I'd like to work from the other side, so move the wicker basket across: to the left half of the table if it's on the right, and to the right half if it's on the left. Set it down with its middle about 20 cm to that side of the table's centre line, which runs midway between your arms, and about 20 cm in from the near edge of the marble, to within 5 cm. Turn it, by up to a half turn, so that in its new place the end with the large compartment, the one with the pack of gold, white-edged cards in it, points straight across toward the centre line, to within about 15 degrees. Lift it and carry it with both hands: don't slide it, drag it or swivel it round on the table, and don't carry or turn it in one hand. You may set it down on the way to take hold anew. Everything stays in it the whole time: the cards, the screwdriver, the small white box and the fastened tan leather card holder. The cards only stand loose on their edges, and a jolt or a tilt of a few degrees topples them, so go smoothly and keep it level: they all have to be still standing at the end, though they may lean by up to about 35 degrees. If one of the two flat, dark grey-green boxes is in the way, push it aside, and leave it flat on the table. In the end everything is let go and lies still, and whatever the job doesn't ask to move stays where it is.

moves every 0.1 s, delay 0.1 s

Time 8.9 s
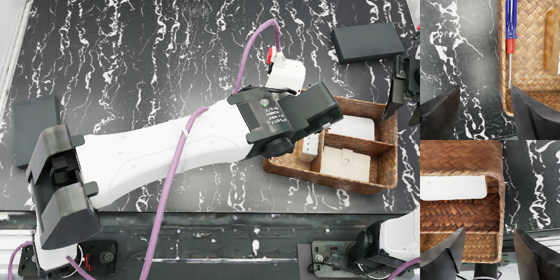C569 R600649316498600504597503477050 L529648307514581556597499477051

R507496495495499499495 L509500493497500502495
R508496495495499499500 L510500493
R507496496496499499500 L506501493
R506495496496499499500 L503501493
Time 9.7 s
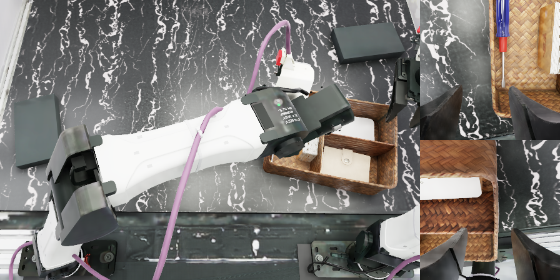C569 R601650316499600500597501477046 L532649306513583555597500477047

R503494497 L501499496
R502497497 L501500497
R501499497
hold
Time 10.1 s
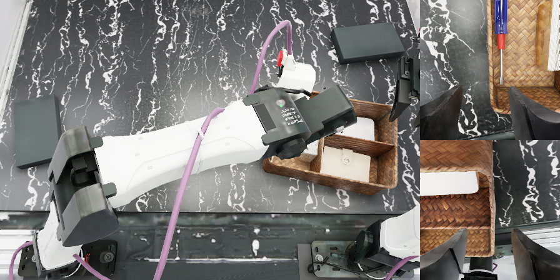C569 R602648315499600499597500477046 L532648305513583554597500477047

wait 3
R500504501 L501502501
R500508501 L501506502
R500518501 L502515503
R500526500 L503522504
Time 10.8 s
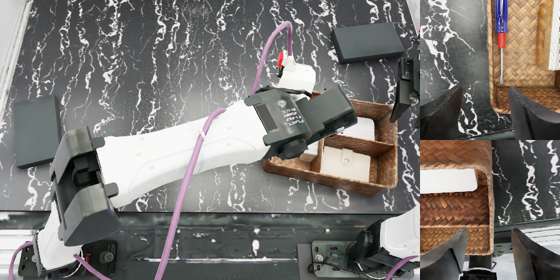C569 R602648315500600498597500478046 L533649305513583554597500477047

R500528498 L502525504
R500527498 L501527505
R500524499 L501524505
R500522499 L502520506
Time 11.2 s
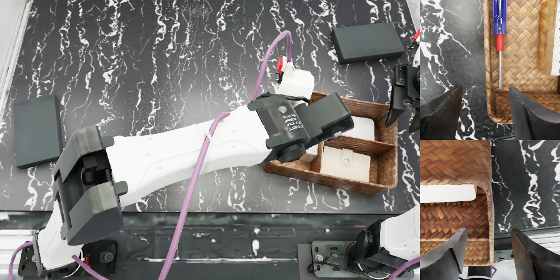C569 R602654315499600498597500477046 L533654305513583554597500477047

R500521498 L501518505
R500519498 L501517505
R500517498 L499515505
R499517497 L498515505
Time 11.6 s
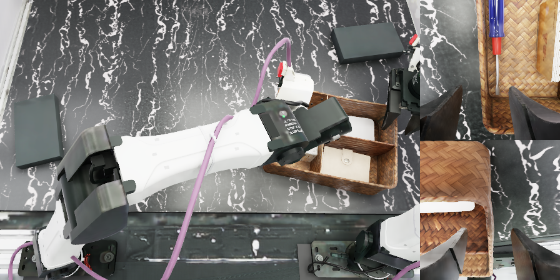C569 R602658315500600498597500477046 L534657305514583554597499477047

R499517496 L498516504
R499516496 L497516504
R499514496 L497514504
R499511496 L497511504
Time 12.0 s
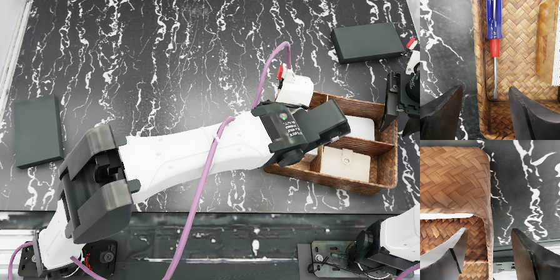C569 R602660315500600499597500477046 L535659306514583554597499477047

R498509496 L496509503
R498509495 L496508503
R498509494 L496507503
R498507495 L497504504
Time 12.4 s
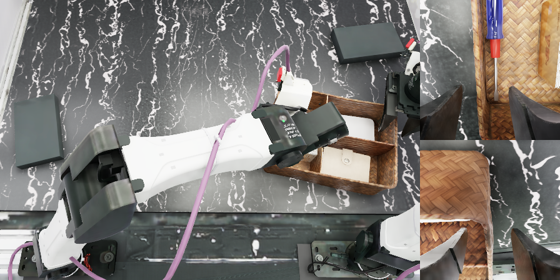C569 R602661315500600499597500477046 L535661305514583554597499477047

R499504498 L498502504
L498501502
hold
hold
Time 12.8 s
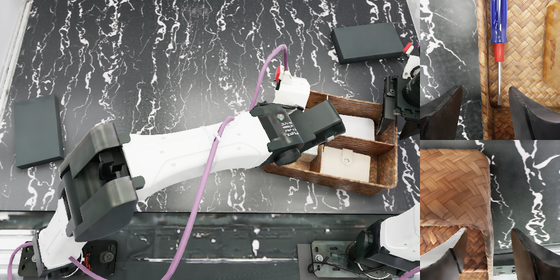C569 R602663314499600498597500477046 L534662307513583554597500477047

hold
hold
R499499499500500500482 L500499499500500500481
R498498499500500500482 L499498499500500500481
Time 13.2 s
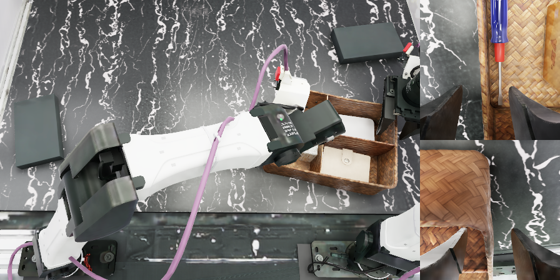C569 R602663314499600498597500477043 L534662307513583554597500477044

R498498500500500500473 L499498499500500500473
R499498500500500500485 L499499499500500500485
R499498501501500500485 L499498499500500500485
R499498501501500500494 L500498499500500500494
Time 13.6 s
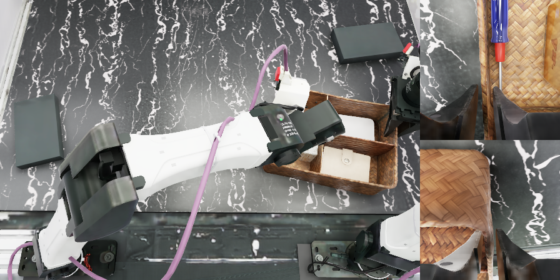C569 R602663314499600498597500477014 L534662307513583554597500477014

R499499501501500500495 L500498499500500500495
L500498500
L500498500
L500498500
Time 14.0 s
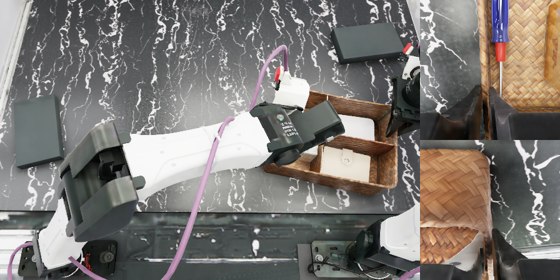C569 R602663314499600498597500477007 L534662307513583554597500477007

L500498499
L500498500
hold
L500498500
L501498500
L501498500
R500498501500500500493 L500498501500500499493
R500499501500500500493 L500498501500500499493
R501498501 L499498500
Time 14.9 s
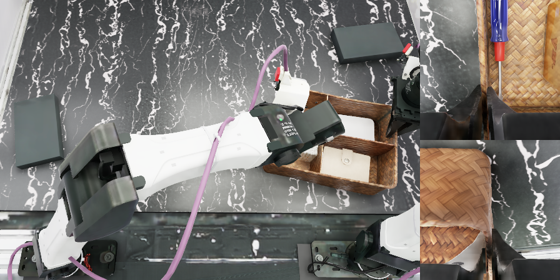C569 R602663314499600498597501478004 L534662307513583554597499477004

R501498501 L500497500
R501495501 L500492500501501501500
R501493501501500500496 L499488500
R501487501 L499483500
R502482502 L499479501
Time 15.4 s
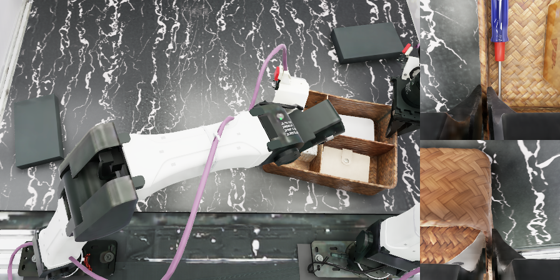C569 R601663313498600497597501478004 L534661306512584553597500477004

R502477503 L500475502
R504472504 L501472503
R504471505503500498496 L502473504
R504473505503500498496 L502475504
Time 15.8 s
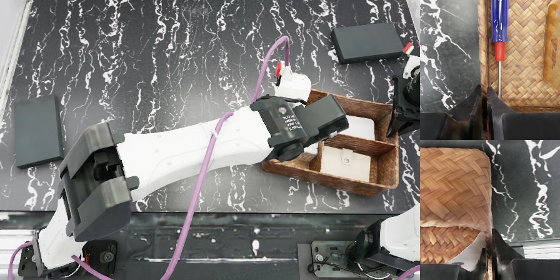C569 R601660313497600496597502478004 L533658306511585552597501477004

R505477505503500498496 L502480504
R505480505503500498496 L503483503
R504484505503500498496 L502486503
R504485505503500498496 L502488503
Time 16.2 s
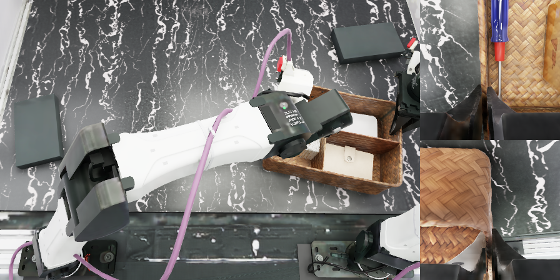C569 R601657313497600496597502478004 L533655306511585552597501477004

R504486504503500498496 L502489503
R505486505503500498496 L502488503
R504487504503500498496 L502489503
R503491503 L501491502
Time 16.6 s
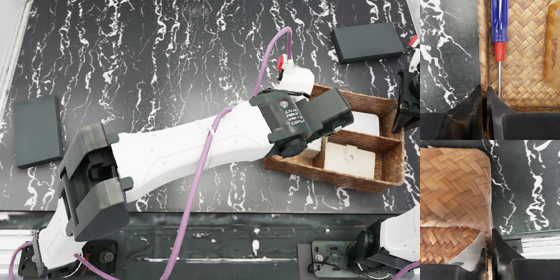C569 R601655313498600497597501478004 L534654307512584553597500477004

R501495502 L499494501
L499496500
L498497500
L498497500
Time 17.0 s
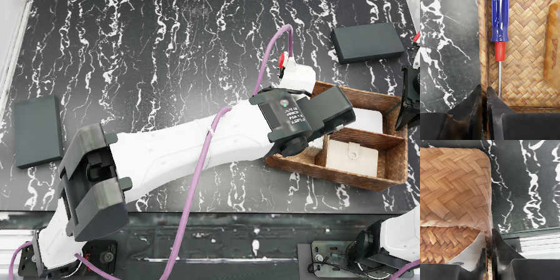C569 R602654314499600498597501478004 L534653307513583554597500477004

L498497500
L498497500
L498497500
L498497500
L499497499
L499498499
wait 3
L500500500
L500501500
R501502500 L499502500
R500502499500501499496 L498502501
R499502497500503499496 L497503503500502500497
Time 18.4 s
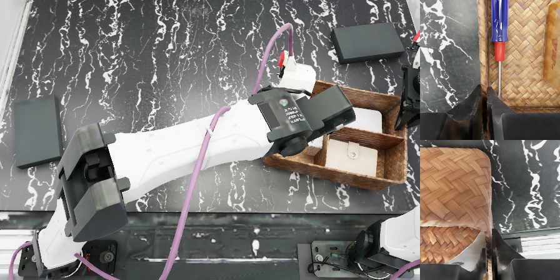C569 R602653314498600499597502478004 L534652307512583554597500477004

R497502495499504499496 L495503505500504500497
R495502493499506499496 L493504508500506501497
R492504491499508500496 L490505511499507501497
R489506488499511500496 L488506513499510502497
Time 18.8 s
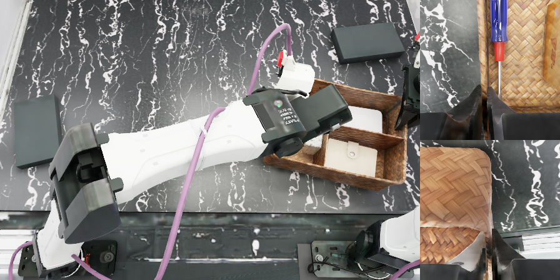C569 R601652313498600499597502476004 L533651308515582555597500475004

R487508485498513500496 L487507513498512502497
R484509483498515500496 L486508516498514502497
R483508482498516500496 L485508519498516502497
R481509481499518500496 L485508522498518502497
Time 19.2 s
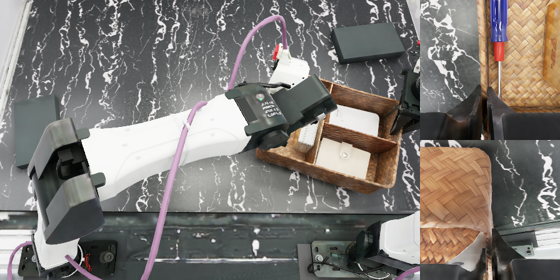C569 R597652310497600500594503467004 L529651311520582554594500465004

R479508480499520500496 L484508524498519502497
R476508478498521500496 L484509526498521502497
R474509478498522499496 L484510527498521502497
R471509478498523500496 L485510529499523502497
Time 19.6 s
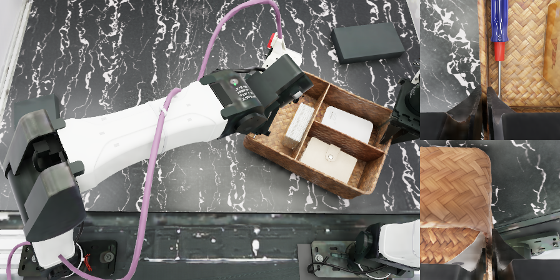C569 R590652304497600501586503449004 L523650318528582550586502448004

R469510477498524500496 L486510529499524501497
R467509476498525500496 L487510529499525501497
R465509476497525500496 L488510528499525501497
R463509476497525501496 L490511527499525500497
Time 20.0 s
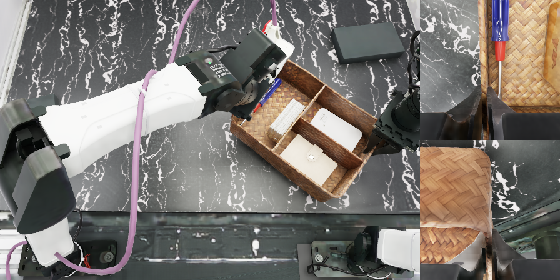C569 R581652299497600502575504434004 L518650325535582544575503434004

R463509476496525501496 L492511527499526500497
R462509476496526501496 L494511526499526500497
R462509477495526501496 L497510526499526500497
R464509478495525502496 L500512524499525500497
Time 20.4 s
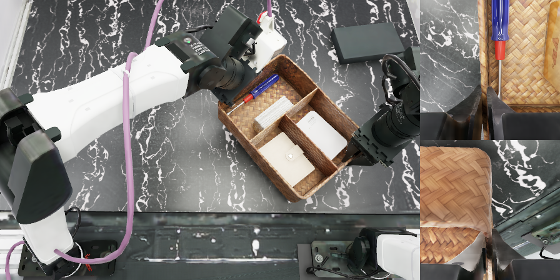C569 R568652293497600506559507419004 L512648333543583536558505419004

R466510478494525501496 L503516523498525499497
R469512478493524501496 L506520520497523499497
R470512479492523501496 L507521519497522499497
R473512482493521501496 L508522517497520499497
